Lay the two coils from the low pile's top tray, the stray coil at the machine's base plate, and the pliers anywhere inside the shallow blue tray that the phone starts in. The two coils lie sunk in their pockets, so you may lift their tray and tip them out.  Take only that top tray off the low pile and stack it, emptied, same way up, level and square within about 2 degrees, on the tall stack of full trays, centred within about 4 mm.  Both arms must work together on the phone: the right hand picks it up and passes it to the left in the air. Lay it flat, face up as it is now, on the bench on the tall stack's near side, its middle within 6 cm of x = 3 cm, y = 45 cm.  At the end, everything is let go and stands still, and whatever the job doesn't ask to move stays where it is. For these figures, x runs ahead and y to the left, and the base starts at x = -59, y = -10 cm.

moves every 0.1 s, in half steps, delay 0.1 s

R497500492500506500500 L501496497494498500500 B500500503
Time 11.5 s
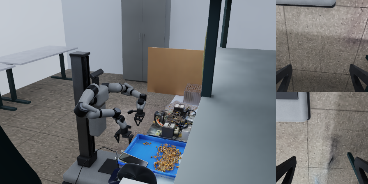C520 R473753651499600500595501468089e406665615 L502754734496600496528505596089e465697812

R495498487500510500500 L508494499490494501500
R489496468500524500500 L509488497478490503495
R481496449499538498500 L511482494468488505495e487442525
R472496436498548501500e472470503 L510480492460486505491e485422530
R466496431501552502500e472466505 L510478492455484505494
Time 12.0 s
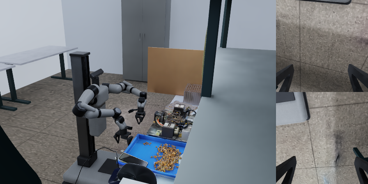C520 R472752645500600501587500451089e404664615 L504750731494597475521526594083e462694815

R474490418497554499500 L508482491454482507491
R476488415496556499500 L490494484449482513494e430610507
R467496420497556503500 L494494483445480512491
R464498424499556503500 L506480479446480508495
R467494420498556501500 L513472481447480505491
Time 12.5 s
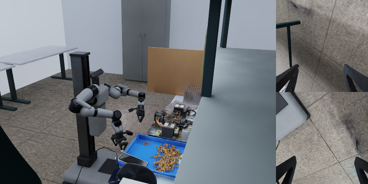C520 R465750628500600502556501417089e398658616 L505744727496577437507563577069e450704817

R468494418498556501500 L509476482449482505494
R471494421498554501500 L501472472449492505488
R472494423498554501500 L494466462449502506492e489556466
R474492422498554501500 L482464447451514506486e507554460
R473492420497554499500 L480458439450518502491
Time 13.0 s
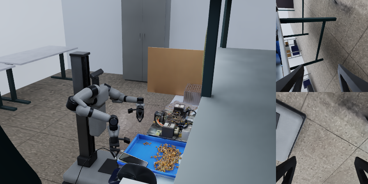C520 R458749610499600502511502401089e394655617 L503737718496542409498591542051e441720811

R478490427497550499500 L471464438454518501487
R475492432497548499500 L467470439456516502493
R482492445497538499500 L468480449463514504491
R484494453498530501500 L476484460472510503500
R490496470498520501500 L488488477482506502500
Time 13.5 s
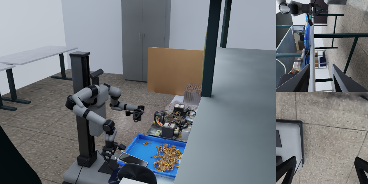C520 R453747595500600501471501404089e393653617 L494730704480507402500600507033e442733798

R493498479498514501500 L493494485488504502500
R496502495 L501500496
R496502495
L504502501
L504502501
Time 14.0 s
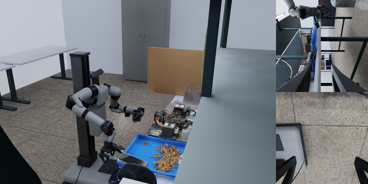C520 R451746591500600501464501407089e393653617 L492728701478500403499600500031e442736794

L504504501
L503504501
hold
hold
R500488500e500486500 L500486500e500486500
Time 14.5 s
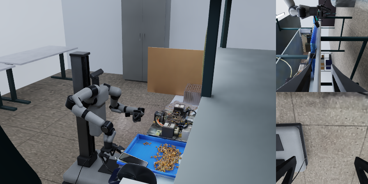C520 R451746591500600501463501407089e393653617 L492728701478500403499600500031e442736793

R500474500e500472500 L500472500e499472498
R502460499e500460500 L500460500e499462498
R502456499e500456500 L500456500e500458500
R502454499e500456500 L500456500e500456500
R503456501e500456500 L500456500e500456500
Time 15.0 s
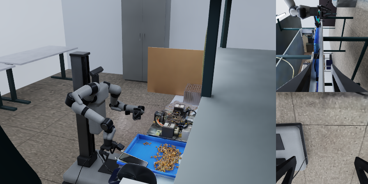C520 R451741590500600500463500407089e393648617 L492723701478499403499600500031e442731793

R503454503e500456500 L500456500e500454500
R503454503e500454500 L500456500e500454500
R501456502e500454500 L500454500e500454500
R503454501e500454500 L500456500e500456500
R503454501e500456500 L500456500e500456500
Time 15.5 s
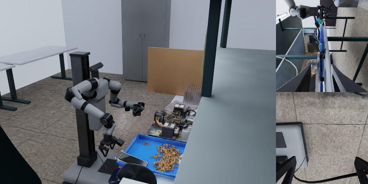C520 R451732590500600500463500407089e393639617 L492714701478499403499600500031e442722793

R501456502e500456500 L500456500e500456500
R501456502e500456500 L500456500e500454500
R501454502e500454500 L500454500e500454500
R501454502e500454500 L500454500e500454500
R503454501e500454500 L500456500e500456500
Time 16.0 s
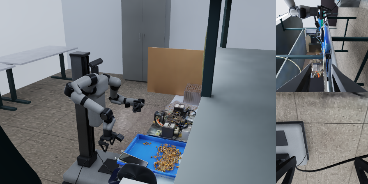C520 R451723590500600500463500407089e393630617 L492705701478499403499600500031e442713793

R503454501e500454500 L500456500e500456500
R503454501e500456500 L500456500e500456500
R501456502e500456500 L500456500e500456500
R501456502e500454500 L500456500e500454500
R501454502e500454500 L500454500e500454500
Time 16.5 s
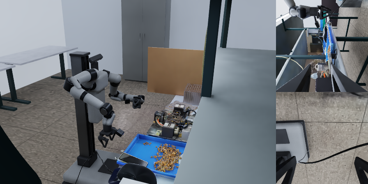C520 R451715590500600500463500407089e393622617 L492696701478499403499600500031e442705793

R501454502e500454500 L500454500e500454500
R501454502e500456500 L500456500e500456500
R503454501e500456500 L500456500e500456500
R501462502e500464500 L500464500e500464500
R501476502e500476500 L500478500e500476500
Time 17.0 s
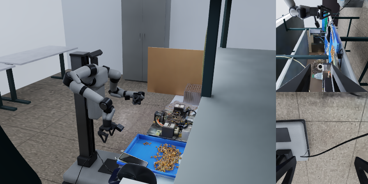C520 R451706590500600500463500407089e393614617 L492688701478499403499600499031e442697793

R503488501e500488500 L502490499e499488498
Re501496497 L500496500e499492498
Re501496497 Le499492498
Re499496498 L500496500e499492498
R501496502 L500496500
L502496499
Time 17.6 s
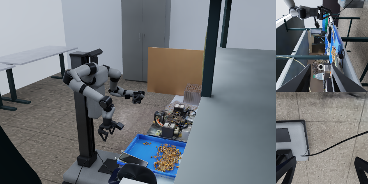C520 R452704590501600500463500407089e393611617 L492686701477499403499600499031e442695794

hold
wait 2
B505500500
B510500501
B514499502
B518499502
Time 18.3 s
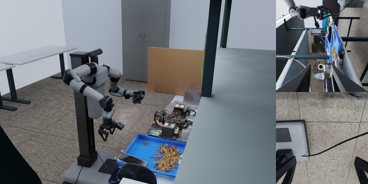C520 R453704590501600500463501407089e394611617 L493686701477499403499600500031e443695793

B519499503
B519499503
B519498503
B519498503
B519498502
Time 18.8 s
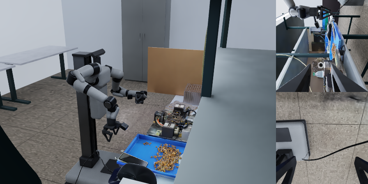C520 R459704589501600500464501407089e400611615 L498686699478499402499600500031e448695792

B519498502
B519498503
B519498503
B519498503
B519498503
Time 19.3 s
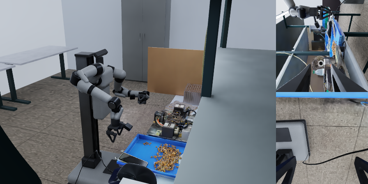C520 R465704587501600500464501407089e406611613 L504686698479499402499600500031e453695790

B519497502
B519497502
B519497502
B519498503
B519498503
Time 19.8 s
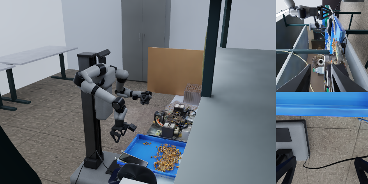C520 R472704585501600500465501406089e412611611 L510686696479499402499600500031e458695788

B514498502
B510498501
B505499501
hold
hold
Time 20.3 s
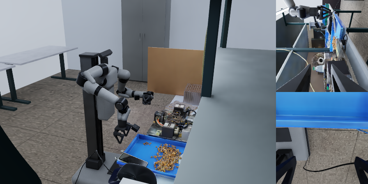C520 R476704584501600500465501406089e416611609 L513686695480499402499600500031e461695787

hold
R501496489
R502494479
R499490444
R501486420
R499486402
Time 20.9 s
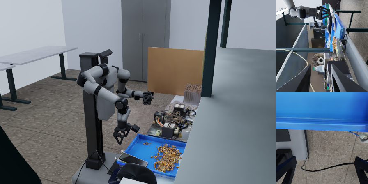C520 R476702578501600501466501406089e418612608 L513686695480499402499600500031e461695787

R499486396
R500494399
R502502405
R510520436
R514532464
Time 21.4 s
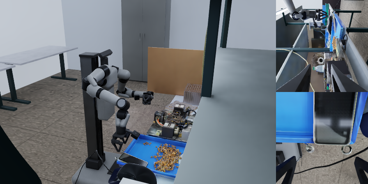C520 R476699552501600500465500406089e424619606 L513686695480499402499600500031e461695787

R517538486
R518532490
R512522492
R510514493
R505506494e509496503
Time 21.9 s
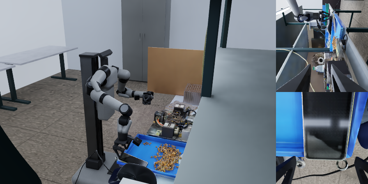C520 R478706549500600501465501406089e430625605 L513686695480499402499600500031e461695787

R503502495e505492503
R505496496
R508496498
R506496498
R505496496
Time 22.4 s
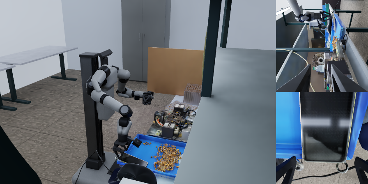C520 R478708549499600501465501406089e431625605 L513686695480499402499600500031e461695787

R503498497
hold
hold
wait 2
R503506501498504501500
R504512501498510501500
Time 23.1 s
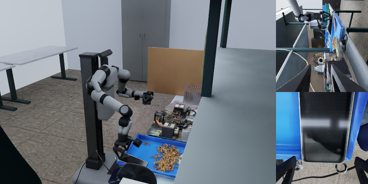C520 R478708548500600500465500406089e431625605 L513686695480499402499600500031e461695787

R506518505500508500500
R498526507
R498518515503506501500
R505504522502510499500
R509496529500516500500
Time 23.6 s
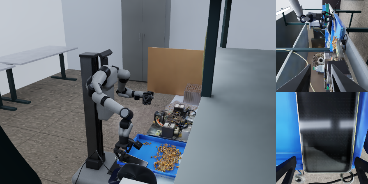C520 R480712550501600500460500408089e433628605 L513686695480499402499600500031e461695787

R509496535501520502500
R501498523501514502500
R497498509
R499490496e508486504
R502484487e514486504
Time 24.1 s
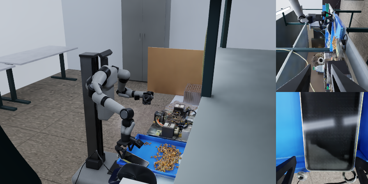C520 R482712555501600500450500413089e433628605 L513686695480499402499600500031e461695787

R527478471495500491500
R553480467491500484500
R555482466488498483500
R548486473491498486500
R531490480493498490500
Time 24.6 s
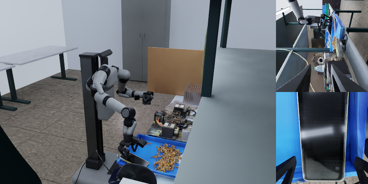C520 R489709548509599494450500413089e437628605 L513686695480499402499600500031e461695787

R521492485496500493500
R510492493
R506494498
R502494499
R499494498
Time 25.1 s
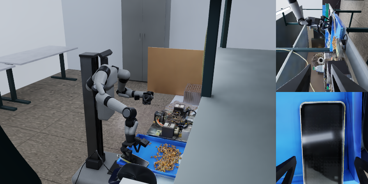C520 R493708546513599492450500413089e438629606 L513686695480499402499600500031e461695787

R499494498
R499494498
R499494498
R499494498
R499496498
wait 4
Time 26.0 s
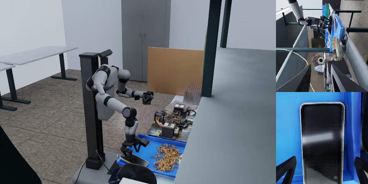C520 R493708546513599492450500413089e438629606 L513686695480499402499600500031e461695787

R499504504496500501500
R497510509494498502500
R497520511494498502500
R486534509495500506500
R487540504
R495536504
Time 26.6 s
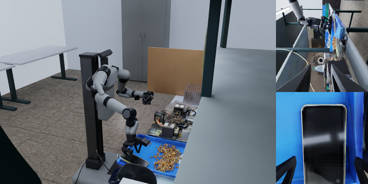C520 R494710547513598487451495413089e437630605 L513686695480499402499600500031e461695787

R498526501
R496522501
R497514503
R499508503
R499506503
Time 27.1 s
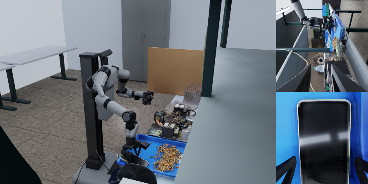C520 R493714547512598487451495413089e437632605 L513686695480499402499600500031e461695787

R499506503
R497506503
R498506501
hold
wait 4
R500496500500500500460
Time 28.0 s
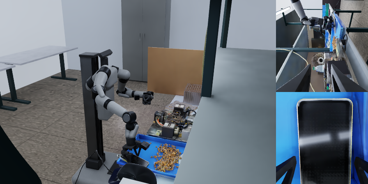C520 R493715547512598487451495413089e438632605 L513686695480499402499600500031e461695787

R500496500500500500460
R500496500500500500460
R500496500500500500460
R500490500500500500460
R500482500
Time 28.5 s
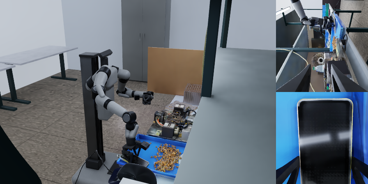C520 R493715547512598487451495413077e437631605 L513686695480499402499600500031e461695787

R498450501
R501422502
R505406509499492496490
R506412521498486494490
R509438556503462495490
R507458577503444497490
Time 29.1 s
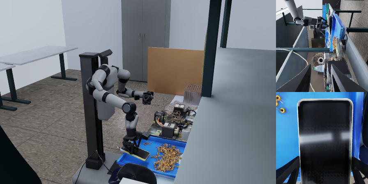C520 R495701552515598489459496409077e432623606 L513686695480499402499600500031e461695787

R508466587501434496490
R509464585498436494490
R508464586498436494490
R511466591501436496490
R512468593501434496490
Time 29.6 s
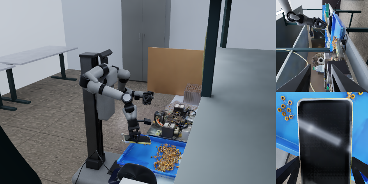C520 R498696576520598502515499401077e420612608 L513686695480499402499600500031e461695787

R514470592500434494490
R512474593500436494490
R512476593501436496490
R514476594501434496490
R517478595501434496490
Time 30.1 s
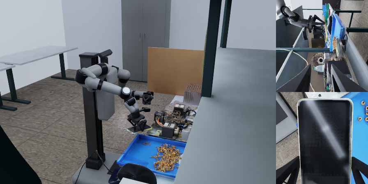C520 R502691600519597516568499427077e414608611 L513686695480499402499600500031e461695787

R517482597501434497490
R517484595504434499490
R520486600504434501490
R522488604504432501490
R528486604504432499490
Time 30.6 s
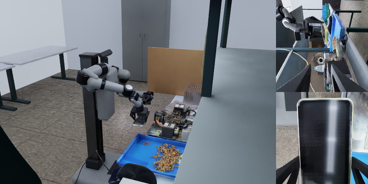C520 R505689624506596526597501475077e417610610 L513686695480499402499600500031e461695787

R527488602506432500490
R526490605506432500490
R525492603506432500490
R528492598504434501490
R531490599504432501490
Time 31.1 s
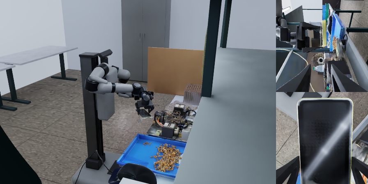C520 R510688648488595528594502534077e431619607 L513686695480499402499600500031e461695787

R528490596506436500490
R524492593506442500490e590524527
R520492573504454501490e574502530
R518488557502460499490
R515484541501474498490
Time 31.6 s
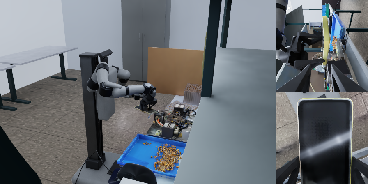C520 R515688668473594523567501574077e450628611 L514686695480499402499600500031e461695787

R511488528501484498490e529480518
R507490510501492498490e514472512
R507488504
R500492508
R500492508
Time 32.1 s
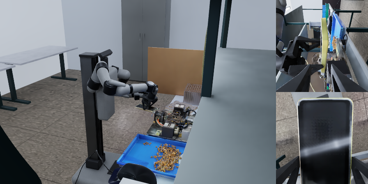C520 R516687671472594519558501581077e455627614 L514686695480499402499600500031e461695787

R500492506
R502490506
R501492504
R501496502
hold
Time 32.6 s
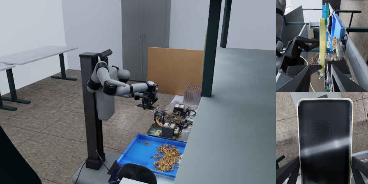C520 R517687672472594520558500581077e455626614 L514686695480499402499600500031e461695786

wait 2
L498500492
L497500484499500498500
L493502464499498498495
L493500450499498496495
L490496449
L495496456
L496494468
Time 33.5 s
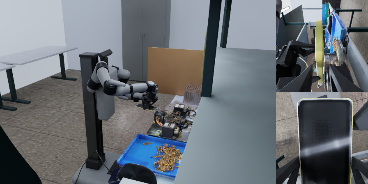C520 R517687672472594520558500581077e455626614 L512687686481499402500600499026e460698781

L498496480
L501496489502500499474e504496501
L500498494502500499474e506494505
L499496496499500498487
L499498498500500500492
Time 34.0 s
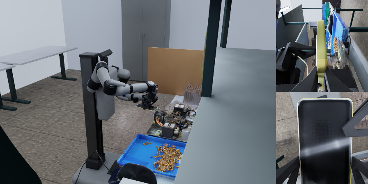C520 R517687672472594520558500581077e455626614 L512687683481499402500600499009e461699779

L497498497502500499492
L498498499502500499492
hold
hold
hold
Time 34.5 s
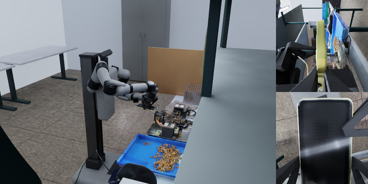C520 R517687672472594520558500581077e455626614 L512687683481499402500600499009e461699779

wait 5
R500498500500500500514
R498498501500500500514
R498492501500500500513e503468510
R500486500e502458512 L502492501
R505456494 L507492517496498501492
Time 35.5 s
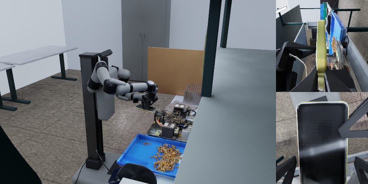C520 R516686673472594521558500581089e455624615 L511688682481502402501600501009e460699780

R503432495 L510494532496494501492
R494438475496508499500 L522500579498486501492
R490452455493518498500e459434502 L526502613500480500492
R481478426490532501500e439434498 L529506629501478502492
R481492410489540499500 L524508625499480502492
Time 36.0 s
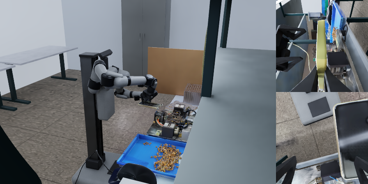C520 R515674669474594521563501578089e450613615 L517687699493500400501600500009e454697785

R477500398489544497500 L533516622499470502492
R468508403489542499500 L543524621501460502492
R470506402489542499500 L547528613499450502492
R472502402489542497500 L550528610497442503492
R470506401489542499500 L556532608496436501492
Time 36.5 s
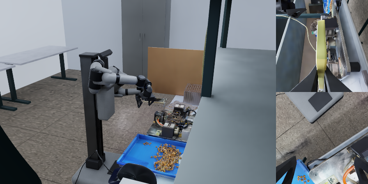C520 R509675647481596522586505551089e434605614 L527691728525501403501600501009e441696787

R470506401487542500500 L559534612498434501492
R471506400487542500500 L562532613498434501492e465526427
R471506400487542498500 L560528615498434501492
R471506398487544498500 L559532616498434501492
R468506395487544500500 L556532615498436499492
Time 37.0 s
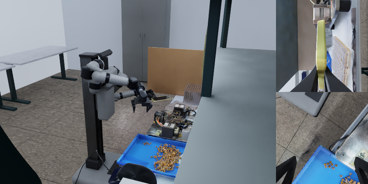C520 R503677626489597519598508518089e421602614 L542699754572501431500600501009e431703770

R470506394487544500500 L558530614498436499492
R468506397487542500500 L562524613498436499492e537518424
R467506399487542500500 L563522602498442499492e549514435
R467506399487542500500 L565520589499448496492
R465508398487542500500 L563520571499460496492
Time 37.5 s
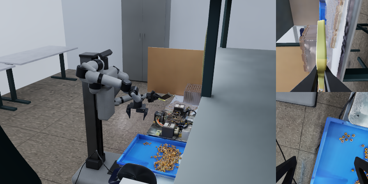C520 R497678603496599514598507482089e414601615 L557708780597501477499600500009e437707754

R465510398489542499500 L564518552497470497492
R463512399490542501500 L562516539499476498492
R461512401490544501500 L559514536499478498492
R466508410490540501500 L550508527499484498492
R468506416490538501500 L542506521499486498492
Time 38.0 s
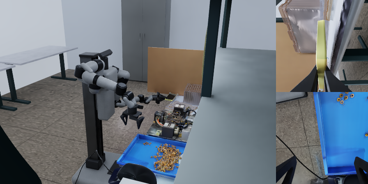C520 R490680580499600506586504449089e412601615 L571714793600501502499600500009e450708751

R475504432492530500500 L527504515501490498492
R483502445493524498500 L519502509
R489502464498516499500 L509498503
R492500473498510499500 L505496503
R496500489 L502496501
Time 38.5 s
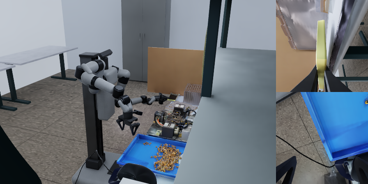C520 R485681567500600501574501432089e413602615 L576716796600500508500600499009e455707751

R499498496 L502496501
R499498496 L502496501
R499498496 L502496501
R499498496
R499498496
hold
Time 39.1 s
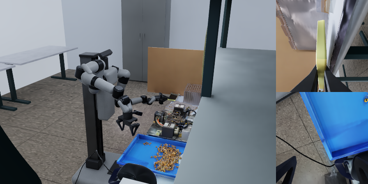C520 R485682566500600500573500432089e413602615 L577716796600500508500600499009e455707751

hold
L504500499
L506502500
L510504497
L507502496
L507500496500502500492
L508502498
